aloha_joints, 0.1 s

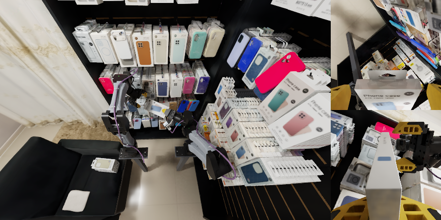R joints 20 41 12 32 -39 -111, 216 -22 546, 52 85 5, -36 17 92, 15. L joints -1 91 102 -91 26 -57, 292 134 577, 16 -43 -89, 78 -49 38, 75. Camera -256 -7 1181, 61 -3 -80, -4 -100 2
[-0.016, 1.589, 1.786, -1.588, 0.447, -1.003, 0.80, 0.346, 0.710, 0.212, 0.555, -0.679, -1.945, 0.16]

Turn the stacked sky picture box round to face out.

[-0.028, 1.555, 1.759, -1.540, 0.443, -1.034, 0.81, 0.345, 0.715, 0.210, 0.540, -0.691, -1.968, 0.10]
